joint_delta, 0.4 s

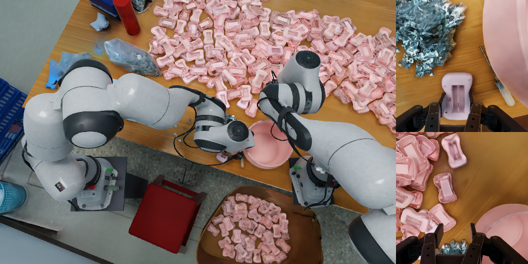R joints -10 -43 52 -165 44 127 72, 259 -287 141, 0 0 -100, -92 -38 0, 50. L joints -53 31 -28 -119 24 144 -65, 84 -100 21, -1 0 -100, -54 -84 0, 41. Camera -111 18 1087, 27 0 -96, -1 -100 -1

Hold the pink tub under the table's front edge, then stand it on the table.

R500500500500500500500499 L510482491489489494508459
